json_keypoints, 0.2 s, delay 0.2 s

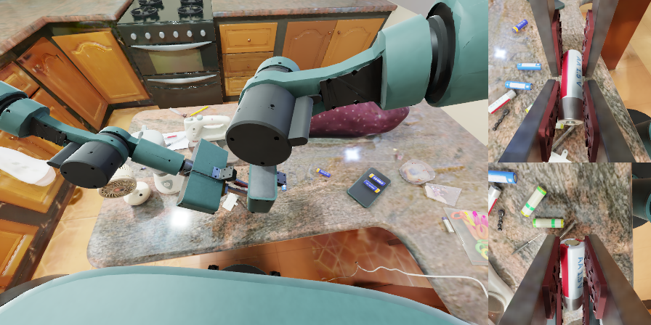R 381 -14 142, 0 0 -100, -100 0 0, 13. L 381 19 140, 0 -82 -57, -100 0 1, 13. Base. Head 5 57. Camera 212 7 523, 55 4 -84, 9 -100 1
{"right": {"points": [381.0, -13.5, 262.4, 398.0, -13.5, 142.4, 364.7, -13.6, 142.3]}, "left": {"points": [381.9, 118.1, 208.7, 364.8, 19.3, 140.6, 398.1, 19.4, 140.3]}, "base": [0.0, 0.0, 0.000], "head": [0.082, 0.999]}

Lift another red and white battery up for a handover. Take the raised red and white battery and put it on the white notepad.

{"right": {"points": [391.5, -26.0, 264.8, 415.3, -25.4, 144.9, 368.6, -25.5, 144.8]}, "left": {"points": [383.9, 128.7, 216.4, 371.4, 30.2, 147.9, 396.3, 30.3, 147.8]}, "head": [0.082, 0.997]}
